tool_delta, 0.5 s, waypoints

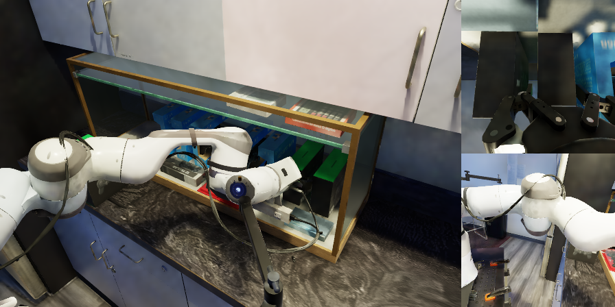R 170 654 838, 52 46 72, -81 0 59, 84. Camera 793, -3 56 83, 100 6 0

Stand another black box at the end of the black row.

R500500499500500500460
